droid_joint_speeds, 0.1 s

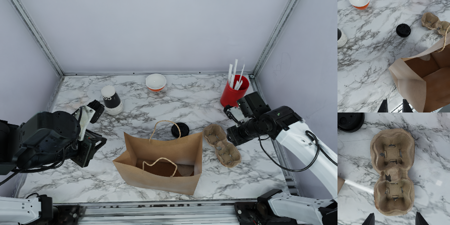R joints 23 72 65 -65 0 0, 244 -295 175, 29 13 -95, 39 -92 -1, 45. L joints -70 77 105 -81 -19 -33, 145 144 357, 50 -41 -76, -55 -83 9, 17. Camera -85 -34 827, 56 -2 -83, -2 -100 1

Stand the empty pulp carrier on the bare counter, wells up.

done
